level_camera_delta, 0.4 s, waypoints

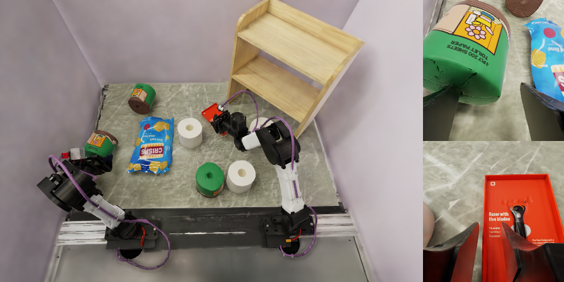R 36 936 668, -62 27 74, 77 0 64, 29. L -451 899 445, 7 15 99, 96 -28 -2, 78. Camera 976, 2 86 51, 100 -2 0

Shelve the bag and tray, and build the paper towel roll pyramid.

R498510500502499501501 L501505511499502500499
